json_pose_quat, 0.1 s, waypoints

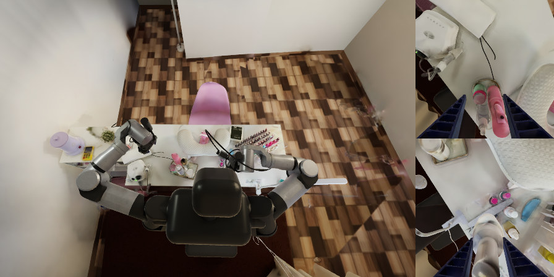R 265 -122 220, 13 25 -96, 87 -49 -1, 42. L 355 358 278, 9 15 -98, 87 -50 1, 55. Camera 26 -4 1234, 38 2 -92, 2 -100 -1
{"right": {"position": [0.265, -0.122, 0.220], "rotation": [0.075, -0.856, -0.497, -0.122], "gripper": 0.042}, "left": {"position": [0.355, 0.358, 0.278], "rotation": [0.039, -0.861, -0.501, -0.078], "gripper": 0.055}}

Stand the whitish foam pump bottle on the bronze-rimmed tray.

{"right": {"position": [0.283, -0.063, 0.213], "rotation": [0.074, -0.858, -0.493, -0.122], "gripper": 0.032}, "left": {"rotation": [0.041, -0.861, -0.502, -0.077], "gripper": 0.056}}
